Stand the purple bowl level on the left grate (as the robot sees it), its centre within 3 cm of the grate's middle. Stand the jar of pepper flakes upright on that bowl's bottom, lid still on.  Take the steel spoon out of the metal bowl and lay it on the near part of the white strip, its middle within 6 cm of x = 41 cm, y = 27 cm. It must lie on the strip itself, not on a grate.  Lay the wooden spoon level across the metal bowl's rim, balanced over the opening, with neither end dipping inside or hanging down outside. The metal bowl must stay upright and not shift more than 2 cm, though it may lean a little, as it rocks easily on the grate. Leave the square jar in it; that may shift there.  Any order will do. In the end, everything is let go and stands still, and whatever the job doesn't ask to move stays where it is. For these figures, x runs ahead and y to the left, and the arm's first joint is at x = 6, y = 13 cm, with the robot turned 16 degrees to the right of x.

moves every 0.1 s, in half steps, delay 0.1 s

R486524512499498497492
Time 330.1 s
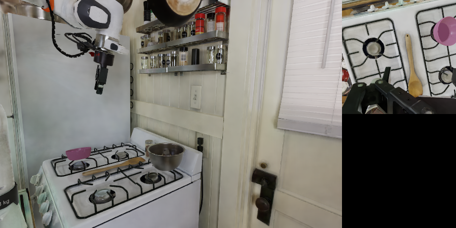C509 R426515445478597503458488590087e363447353

R473548525498494493492
R461570536499492491493
R465562531499494491500
R463564532499496491491
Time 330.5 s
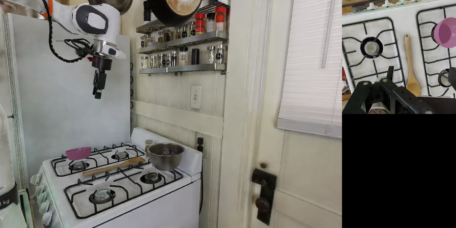C509 R421523449480598500453490588079e362447353

R462566534499496489491
R458572539499496489493
R465560531499496491500
R463562532499496491492
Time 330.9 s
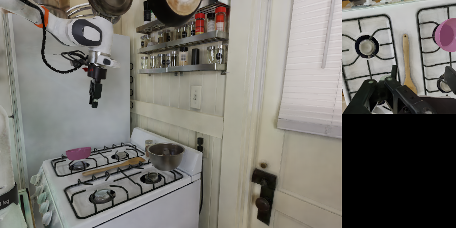C509 R416532454485599498449494586070e362447354

R464564535500496492492
R458574539499496489492
R465560531500498492500
R464564533499496491492
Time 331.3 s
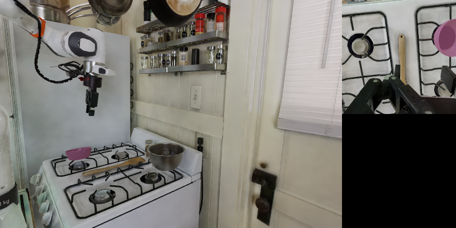C509 R410542459489599497446497584062e363446357

R464564535499496491492
R460572540499494489491
R469560532499496491500
R469564532499496489491
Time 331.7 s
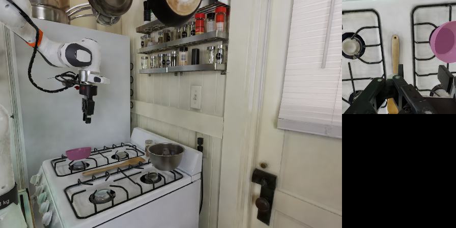C509 R404551464493600496443499582053e365446361

R469566532497496489491
R466572535498494487493
R470560530497496489500
R472556529499496491492
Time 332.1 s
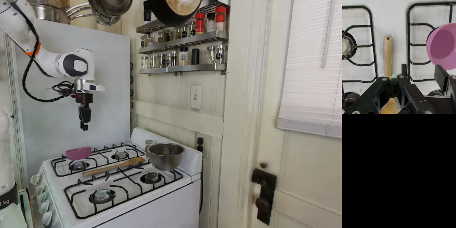C509 R399560468498600495440503580044e368445366

R479546527499496491492
R482542524500496492493
R485536522500498494500
R486530519500498494500
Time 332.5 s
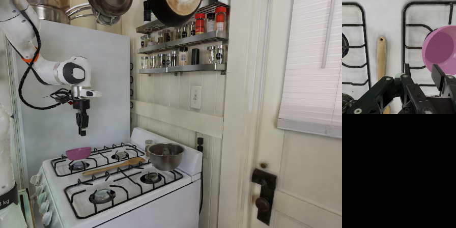C509 R396566471500600494438505579036e371445371

R488524517
R491518516
R491516516
R493514517500500494500
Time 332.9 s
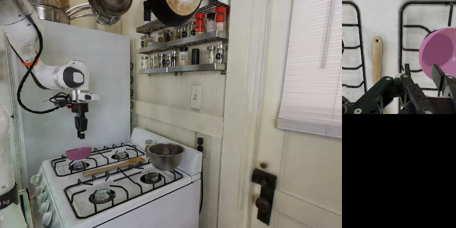C509 R394570472502600494437506578036e373445374

R493514517
R493510517
R496506513
R500502513
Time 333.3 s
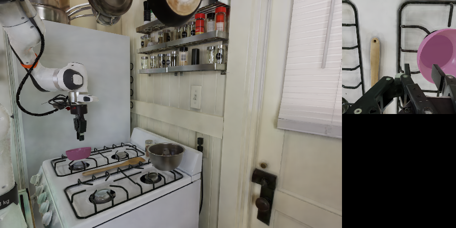C509 R393572473503600493437507577036e374445376

R501498511
R501498511
R501498509
R502498507
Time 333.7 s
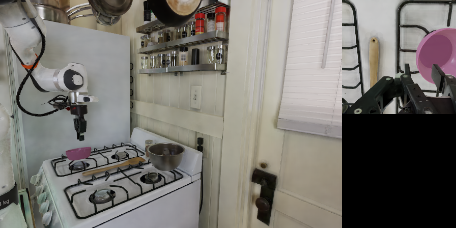C509 R393572474504600493437508577036e375445377

R501500504
hold
hold
hold
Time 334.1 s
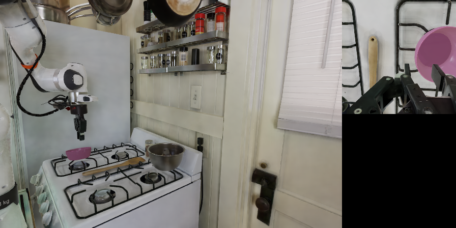C509 R393572474504600494438508578036e375445378

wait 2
R503528499
R505558497503500499500
R504586493
R504582489503500499500
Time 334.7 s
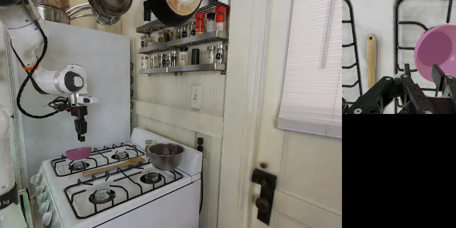C509 R393577475506600495437507578036e377445380

R502584488
R503578490
R503560490
R500538492
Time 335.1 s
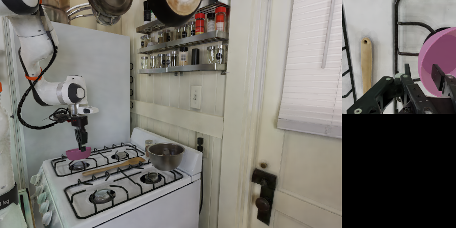C509 R394589474506600496437507578036e383447386

R500520494
R502506494
R504500495
R504500493
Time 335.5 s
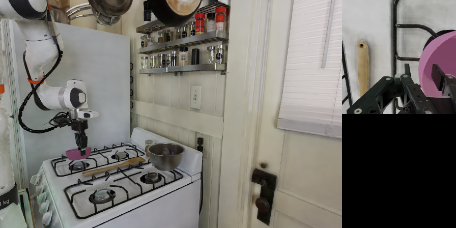C509 R393591474505600496437507578036e386447389

R504500493
R504500493501500498464
R504500493501500498464
R504500493501500498467
R504498495501500498477
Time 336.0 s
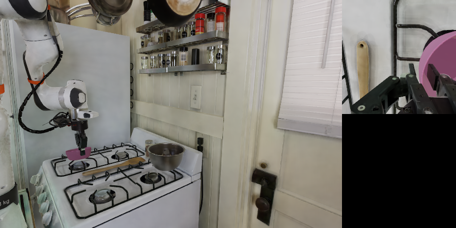C509 R393591474505600496437507578013e386447389

R506498495501500498487
R505496497
R505496497
R503496499
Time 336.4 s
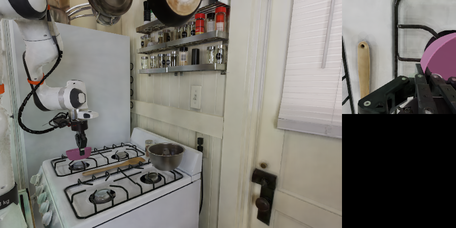C509 R394591473506600496438507578004e386447389

hold
hold
hold
hold
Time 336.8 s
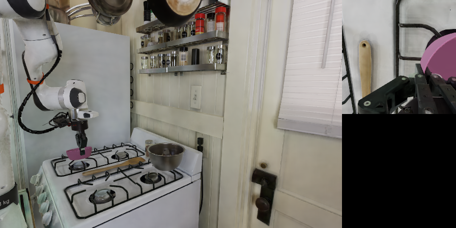C509 R394591473506600496438507578004e385447388

R501476503501500503497
R503452505505500506497
R511438512511500512497
R519432514514496517497
R517450505510496514497
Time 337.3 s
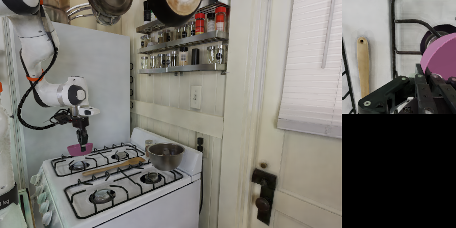C509 R395585476502600502439500579004e382446385

R511472497503496509497
R499490491500496506497
R493498489496494505497
R492500491496494505497
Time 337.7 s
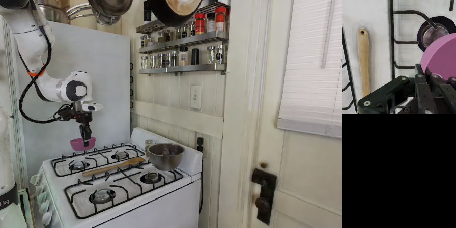C509 R398581477501600505439497579004e379445381

R491500495496496505497
R493498496496496505497
R494498498
R497496501
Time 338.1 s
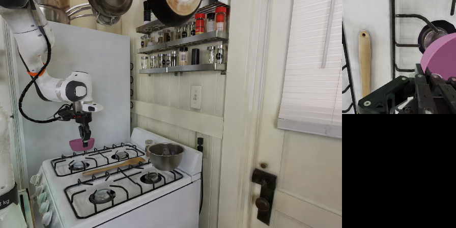C509 R397581475499600503437496578004e379445381

R499496504
R499498504
R499498504
hold
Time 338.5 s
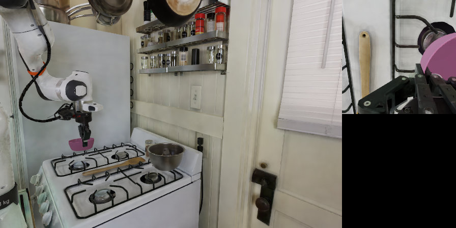C509 R396581476498600503437497578004e379445381

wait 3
R517510524503502503497
R536516547507502504497
R547522563508502507497
R558532577508500507497
